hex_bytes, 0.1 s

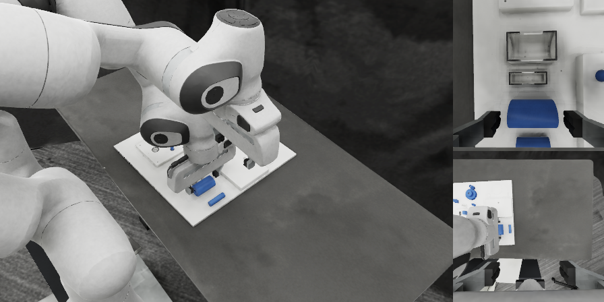R 12 612 619, -2 100 0, 64 1 -77, 78. L -65 879 768, 0 100 0, 75 1 66, 76. Camera 922, 0 71 71, 100 0 0

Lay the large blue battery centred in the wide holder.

8008008008008008000008008008008008008004E5
